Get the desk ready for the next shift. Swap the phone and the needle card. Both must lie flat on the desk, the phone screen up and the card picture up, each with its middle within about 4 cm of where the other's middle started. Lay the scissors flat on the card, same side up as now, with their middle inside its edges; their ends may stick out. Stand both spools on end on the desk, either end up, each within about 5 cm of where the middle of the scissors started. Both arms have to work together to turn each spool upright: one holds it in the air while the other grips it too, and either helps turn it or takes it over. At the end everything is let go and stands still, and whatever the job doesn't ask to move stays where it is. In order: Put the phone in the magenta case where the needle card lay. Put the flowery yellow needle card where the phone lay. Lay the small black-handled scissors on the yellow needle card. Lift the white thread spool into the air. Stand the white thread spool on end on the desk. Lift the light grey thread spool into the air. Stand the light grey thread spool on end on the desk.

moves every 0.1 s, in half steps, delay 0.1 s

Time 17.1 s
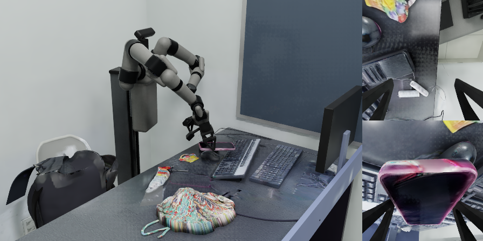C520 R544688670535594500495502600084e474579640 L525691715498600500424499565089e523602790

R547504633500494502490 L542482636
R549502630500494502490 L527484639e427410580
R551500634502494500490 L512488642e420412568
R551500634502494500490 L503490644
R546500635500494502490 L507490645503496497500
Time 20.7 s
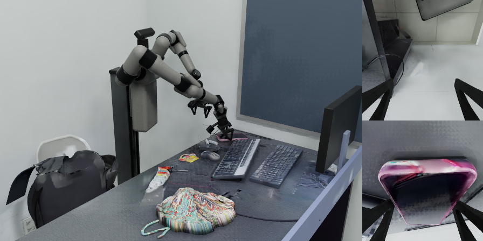C520 R574708744534594506480501598083e502611696 L532687779500600500423499563089e487569820

R497504495
R497502495
hold
hold
hold
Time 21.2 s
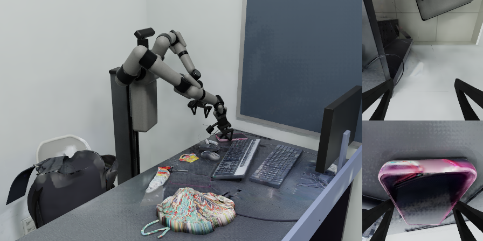C520 R573708744534594506480501598083e502611695 L532687779500600500423499563089e487569820

hold
R498502498500500500514 L500500500500500500460
R500502498500500500507 L500500500500500500460
R500500500500500500506 L500500500500500500460
L500500500500500500472
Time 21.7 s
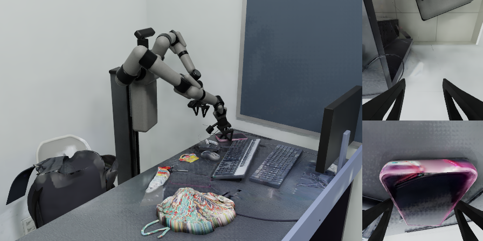C520 R573709743533594506480501598088e502612695 L532687779500600500423499563046e487569820

L500500500500500500488
hold
hold
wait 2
R500488500
R498474500
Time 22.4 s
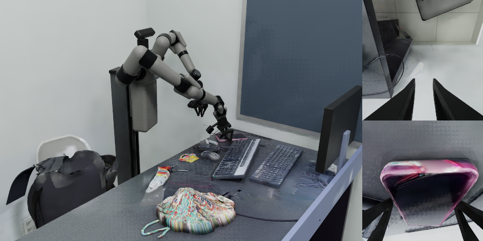C520 R572708744533594506480500598089e502610693 L532687779500600500423499563025e487569820

R497448495
R495430487
R485436466498502500500
R477452444498506502500
R457478407496510507500
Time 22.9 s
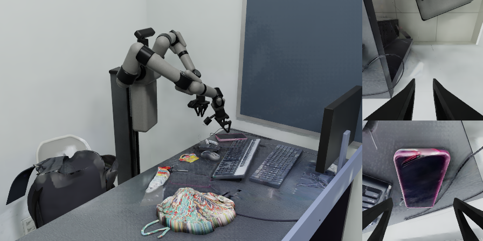C520 R568695744532594508479499598089e502604682 L532687779500600500423499563025e487569820

R441490385496510509500
R434496371496512509500
R434492371496514509500
R433490375498514510500 L501500488500494500500
R432490379498512510500 L503500478500490500500
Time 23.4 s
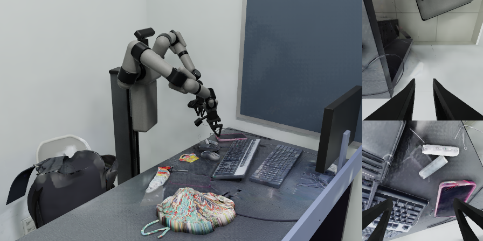C520 R549691715523597504488499599089e493593656 L532687780500600501422499563025e490571819

R430490380498512510500 L508500436500476500500
R429488384500512508500 L512498400500466500500
R429488384500512508500 L513496368498462502500
R431488383500514510500 L511498363499458504500
R429486384500512510500 L510502359498456502500
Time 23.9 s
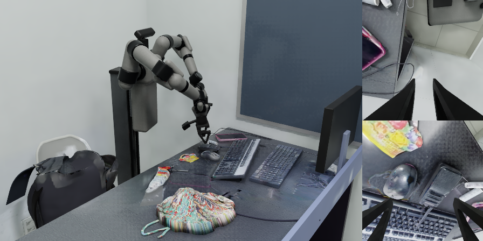C520 R531689686514599501497499600089e476582640 L537686758501600502406500533025e503581813

R426486388500510510500 L505502356498458502500
R424488387500510510500 L499506363497460503500
R426488388500510508500 L500512369497460505500
R427488386498510508500 L497536411499470506500e535612424
R424488387498510510500 L487554440498482508500e513582441
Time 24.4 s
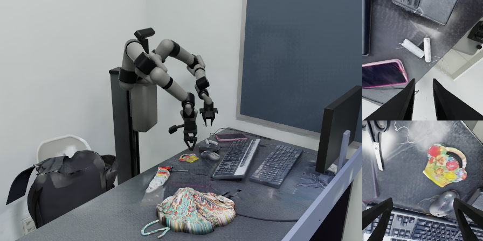C520 R511687658505600500506500600089e459574633 L541686725502600499400502499025e521607796

R435498402500510508500 L489568477501492506500
R447510415498508508500 L495574495
R466536450499504506500 L496560499
R482558480e509540488 L491550502
R490574500e519552488 L495524495
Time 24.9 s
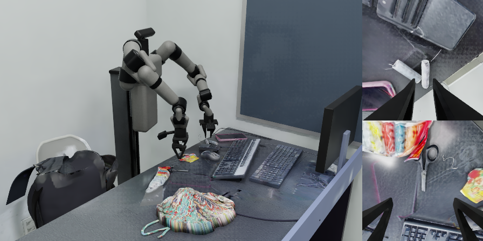C520 R500690641500600498510502599089e451572631 L540700723500600501400500495025e522617790

R495574505 L496512499e506490491
R502552502 L496506501e508484492
R505534507
R507514504 L505496495
R508506502
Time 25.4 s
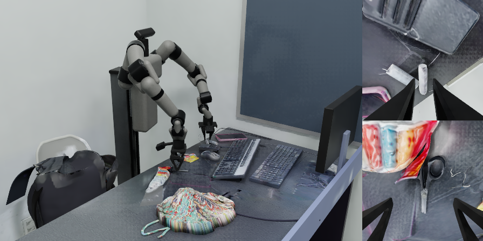C520 R498704641498600498510502599089e455581629 L539703723499600501400499495025e522616789

R508500502
R506500501
R504500501
R506500501
R504500499
hold
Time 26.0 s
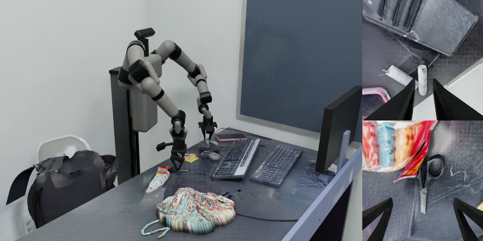C520 R499704641499600499510501599089e456582629 L539703723499600500400499495025e523616788

hold
hold
hold
R500500500500500500460 L504508501
R500500500500502500460 L506518501500498498500
R500502500500502500460 L502524500
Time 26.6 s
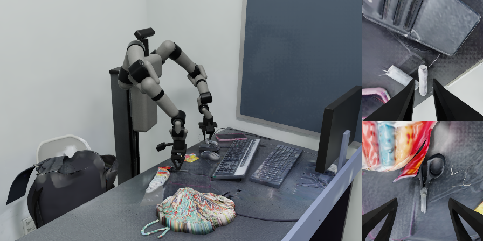C520 R499704641499600499510501599054e456582629 L540704724499600501400499494025e523617788

R500502500500502500478 L499526496
R498512500500502500494 L498524498e505498489
R500522502500504500500 L497524497e505496489
R497528503 L496514501
R497526503 L501504496
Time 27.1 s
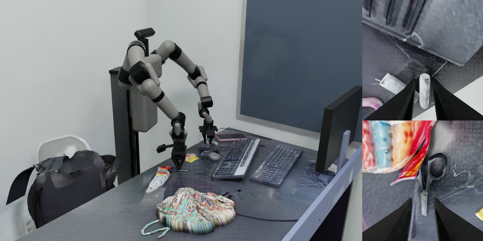C520 R499707641499600499512501599032e457584629 L540710723499600501400499493025e523618786

R500518502 L500500498
R500512500
R502504500
hold
Le505488495
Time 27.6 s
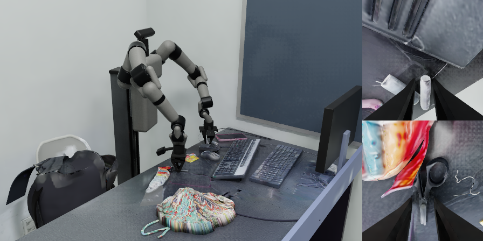C520 R499710641499600499513501599032e458586629 L540710723499600500400499493025e523618786

Le505488495
hold
hold
hold
R500498500500500500468 L498500500500500502482
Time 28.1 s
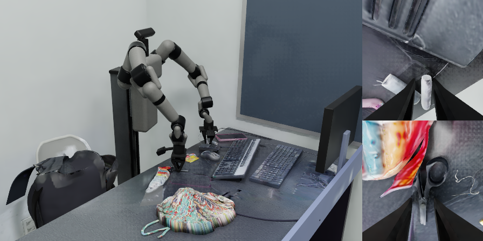C520 R499710641499600499513501599032e458586629 L540710723500600500400500494025e523616785

R500498500500500500468 L498500500500500502482
R500498498500500500483 L498502502500500500493
R500500498500500500490 L496502501500500500495
R500500500500500500490 L498502500500500500495
R500500500500500500490 L498500500500500502495
